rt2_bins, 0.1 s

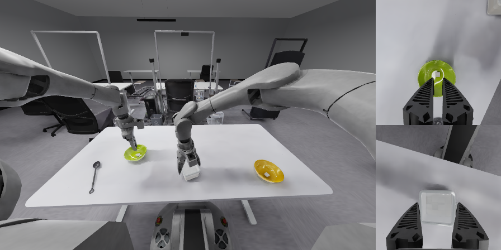R 278 19 46, 4 -11 -99, -36 93 -12, 120. L 402 391 92, 0 0 -100, -93 -36 0, 28. Base. Camera -114 27 616, 84 1 -55, 1 -100 0

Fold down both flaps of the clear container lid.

0 128 128 128 119 124 128 0 128 128 128 128 128 128 195 128 128 128
